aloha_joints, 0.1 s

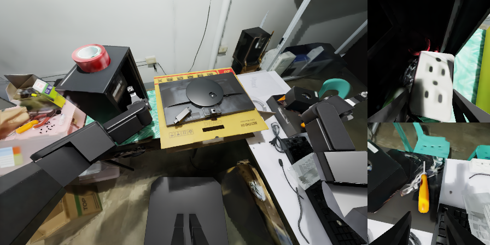R joints -14 36 2 -81 -20 -66 60, 497 -599 193, 23 -69 -69, -94 -33 2, 41. L joints 31 -27 -56 84 61 73 -25, 609 272 96, 58 35 -73, 51 -86 -1, 53. Torso joints 12. Base. Camera 218 27 626, 49 0 -87, 1 -100 1
[0.537, -0.471, -0.980, 1.465, 1.064, 1.277, -0.439, 0.53, -0.243, 0.632, 0.033, -1.421, -0.346, -1.157, 1.054, 0.41, 0.012, 0.000, 0.000, 0.000]

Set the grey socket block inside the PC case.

[0.537, -0.407, -0.902, 1.399, 1.064, 1.376, -0.385, 0.13, -0.243, 0.632, 0.033, -1.421, -0.346, -1.157, 1.054, 0.42, 0.012, 0.000, 0.000, 0.001]
